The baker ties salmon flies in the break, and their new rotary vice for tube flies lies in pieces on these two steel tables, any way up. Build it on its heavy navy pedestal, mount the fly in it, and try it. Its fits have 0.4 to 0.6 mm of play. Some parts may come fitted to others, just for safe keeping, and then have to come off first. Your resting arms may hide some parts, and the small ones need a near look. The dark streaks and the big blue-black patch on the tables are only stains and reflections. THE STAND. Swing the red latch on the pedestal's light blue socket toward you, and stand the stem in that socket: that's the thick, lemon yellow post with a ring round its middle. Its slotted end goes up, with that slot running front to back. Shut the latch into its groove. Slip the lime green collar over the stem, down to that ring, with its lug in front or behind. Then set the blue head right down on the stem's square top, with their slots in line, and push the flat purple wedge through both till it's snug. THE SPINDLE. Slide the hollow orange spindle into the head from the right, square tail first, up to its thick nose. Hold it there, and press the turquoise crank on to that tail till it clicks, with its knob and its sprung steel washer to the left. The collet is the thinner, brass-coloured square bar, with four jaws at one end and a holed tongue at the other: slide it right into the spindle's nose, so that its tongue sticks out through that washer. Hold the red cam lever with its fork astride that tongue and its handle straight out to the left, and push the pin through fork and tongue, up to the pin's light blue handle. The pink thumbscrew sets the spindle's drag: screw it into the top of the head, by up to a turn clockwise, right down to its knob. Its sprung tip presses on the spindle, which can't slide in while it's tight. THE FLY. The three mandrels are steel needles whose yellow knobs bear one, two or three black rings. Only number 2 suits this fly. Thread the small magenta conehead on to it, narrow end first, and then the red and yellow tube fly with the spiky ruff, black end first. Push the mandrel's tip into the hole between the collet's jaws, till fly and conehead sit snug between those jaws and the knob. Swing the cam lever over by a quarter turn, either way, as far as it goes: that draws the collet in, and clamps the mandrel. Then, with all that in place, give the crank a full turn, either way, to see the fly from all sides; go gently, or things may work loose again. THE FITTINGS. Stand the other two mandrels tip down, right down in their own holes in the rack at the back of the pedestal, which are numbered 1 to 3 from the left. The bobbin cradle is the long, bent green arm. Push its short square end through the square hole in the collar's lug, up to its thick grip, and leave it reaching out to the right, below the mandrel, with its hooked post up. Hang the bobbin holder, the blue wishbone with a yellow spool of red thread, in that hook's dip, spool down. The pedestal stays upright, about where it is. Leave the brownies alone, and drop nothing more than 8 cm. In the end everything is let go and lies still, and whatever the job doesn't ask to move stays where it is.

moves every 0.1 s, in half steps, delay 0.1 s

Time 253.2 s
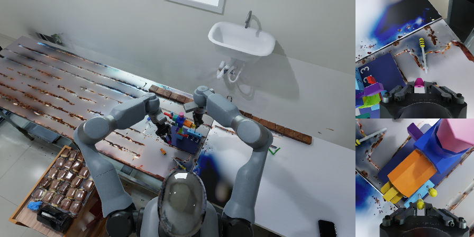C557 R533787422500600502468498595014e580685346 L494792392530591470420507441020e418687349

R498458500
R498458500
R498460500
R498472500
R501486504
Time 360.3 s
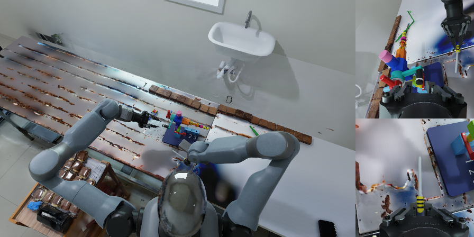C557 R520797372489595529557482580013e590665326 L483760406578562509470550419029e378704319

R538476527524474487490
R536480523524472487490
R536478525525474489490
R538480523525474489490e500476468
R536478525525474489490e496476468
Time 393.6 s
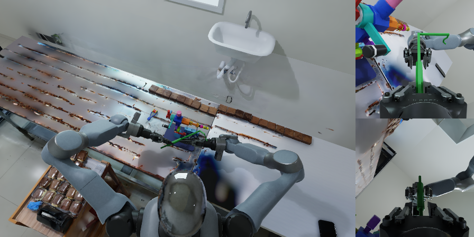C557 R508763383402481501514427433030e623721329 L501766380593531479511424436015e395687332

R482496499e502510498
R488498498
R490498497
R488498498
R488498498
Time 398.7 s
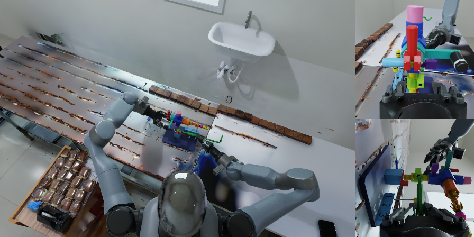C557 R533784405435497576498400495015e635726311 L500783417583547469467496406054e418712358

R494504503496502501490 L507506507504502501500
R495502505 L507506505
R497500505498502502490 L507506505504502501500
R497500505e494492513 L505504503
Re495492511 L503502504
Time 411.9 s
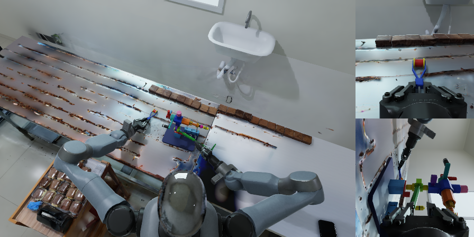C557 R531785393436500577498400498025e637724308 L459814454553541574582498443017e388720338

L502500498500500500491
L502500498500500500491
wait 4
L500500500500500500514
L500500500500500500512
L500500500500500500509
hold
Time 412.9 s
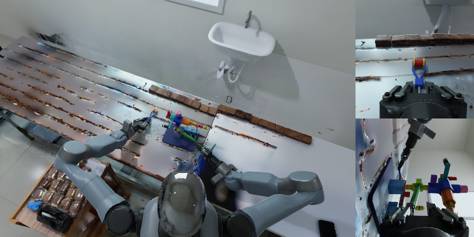C557 R531785393436500577498400498025e637724308 L459814454553541574582498443026e388720337

hold
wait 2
R491502505501506504500 L485488478
R482504513503514506500 L470474456
R478506503501508506500 L475482465
R478506503501510506516 L504482471498510500528
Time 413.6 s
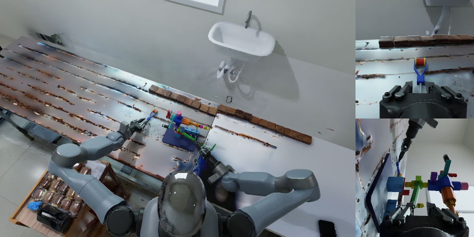C557 R530785395441497581500400497025e635727312 L454811449552541575582498443027e384718333

R481506511503516506516 L518476467498520502528
R469508508503516508512 L526470470500528502520
R471510510501516508500e458536558 L543472472500536502506
R482506519501508506500e465506551 L545470478501538504500
R493502525 L544470480501538504500
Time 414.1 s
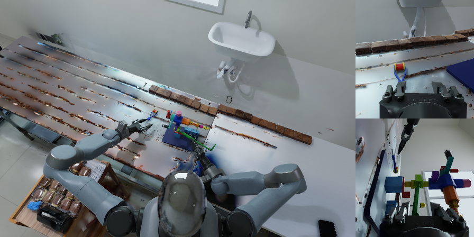C557 R525787397453493588505400495041e629734321 L463805440568542560566498425054e383715330

R507498535 L546470480499538504500
R505500536 L546470482499538504500
R503498524e485478522 L546468484501538504500e524500529
R501498510e483478525 L544470484501538504500e527502533
L544474482501538504500
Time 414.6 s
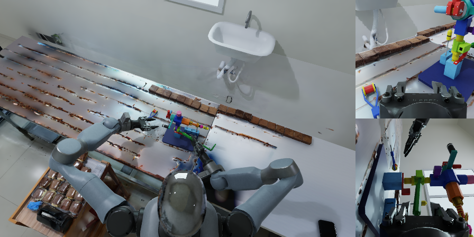C557 R525787403453492588506400494041e625732326 L476797433584545531535499406054e388712336

L544474482501538504500
L544472482500538502500
Re488486516 L544472482500538502500
Re484484518 L546472484501538504500
L546472485501536504500
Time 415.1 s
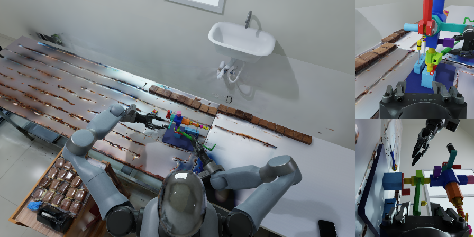C557 R525787403453492588506400494041e624730328 L488790425588548499500499400054e399712346

L528482496500520502500
L520488495500518500500
L522488487500522502500
Re486484516 L533484491500522502500
Re486484516 L520486497500514500500
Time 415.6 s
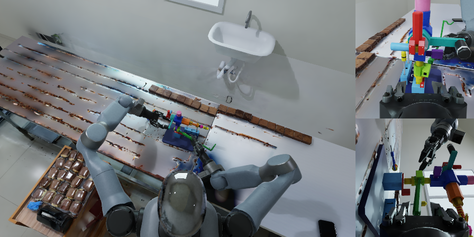C557 R525787404453492588506400494041e623729329 L496786421584549479477498403054e410713354

L514496498500508500500
L514500496500506500500
L517500494500506500500
L513500494500506500500
L511498494
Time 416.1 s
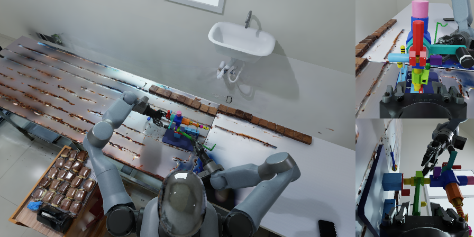C557 R525787404453492588505400494041e621727331 L499785419582550473469498405054e416714357

L512498496500504500500
L512500496500506500500
Re493492509 L514500496
Re491492509 L508500499
L504500499
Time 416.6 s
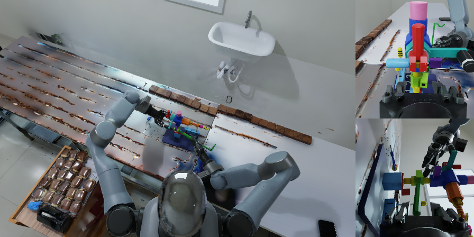C557 R525787404453492588505400494041e621727332 L502785418581550470466498406054e418715358

hold
hold
hold
hold
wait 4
R500500500500500500464
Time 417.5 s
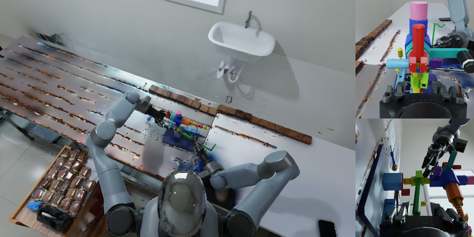C557 R525787404453492588505400494041e620726332 L502785418581550470466498406054e418715358

R500500500500500500464
R500500500500500500475
R500500500500500500492
R500500500500500500492
R500500500500500500492
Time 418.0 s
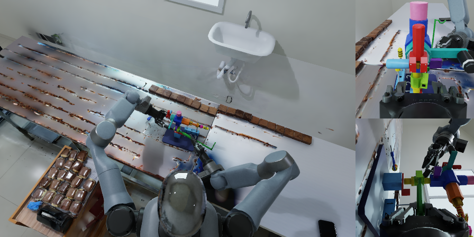C557 R525787404453492588505400494015e620726332 L502785418581550470466498406054e418715359

R503498504500494498490
R503498508497488496490
R508496511499486494490
R508496511499486494490
R505498507499492496490
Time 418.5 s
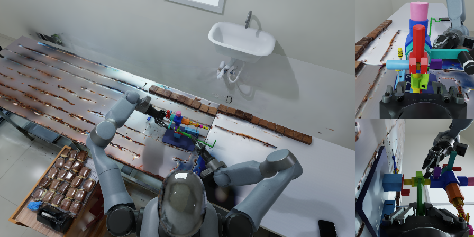C557 R526786405446495584504400496015e621721332 L502785418581550470466498406054e418715359

R505498507499494496490
R505498507499492496490
R505498507499492496490
R505498507499492496490
R505498509497490496490
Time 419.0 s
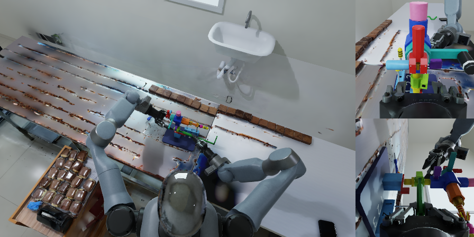C557 R527786407439497579501400497015e621716331 L502785418581550470466498406054e418715359

R505498509499490496490
R505498505
hold
hold
hold
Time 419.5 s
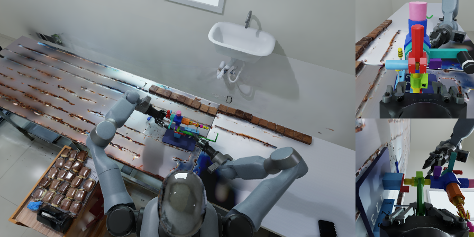C557 R527785408435498576499400497015e621713330 L502785418581550470466498406054e418715359

L510504497500502498500
L517510494
L519514493
L515512494
L513512494
L509510493
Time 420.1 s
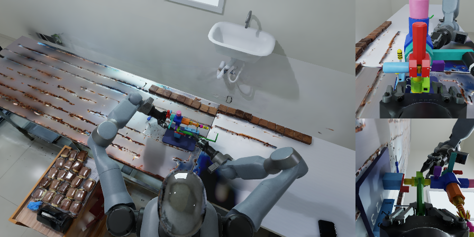C557 R527785408435498576499400497015e621713330 L507787417582549469465499406054e419716359

L507510495
L505508495
L506508497
L505508495
L505508495
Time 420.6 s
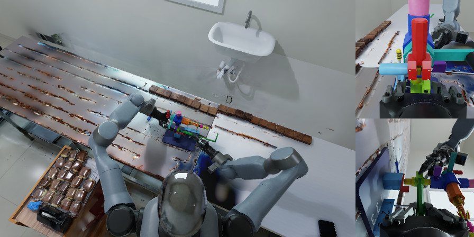C557 R527785408435498576499400497015e621713330 L509788416582549469465498406054e420716359

L502506498500500500472
L498504498500500500472
L498504500500500500479
L496502503500500500486
L496502503500500500486
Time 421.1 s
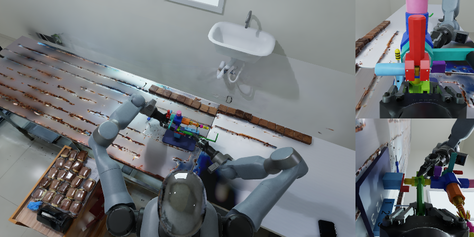C557 R527785408435498576499400497015e621713330 L510788415582548468465498406041e420716360

L498502502500500500486
L498502502
hold
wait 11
R497500496498504500490
R497500494498510500490
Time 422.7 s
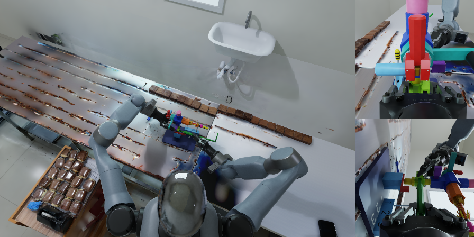C557 R527785408436499577499400497015e621713330 L510788415582548468464498407040e420716360

R497500490498512500490
R497500490500510498490
R495500495
R492500499
R488500504
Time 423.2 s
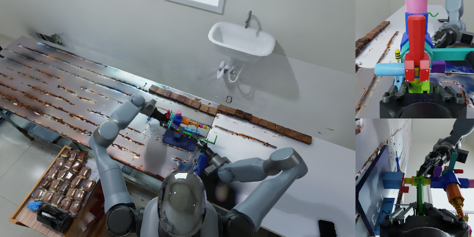C557 R527785407441499581498400498015e621714330 L510788415582548468465498407040e420716360

R486500504
R490500501
R492500501
R490500503
R490500503
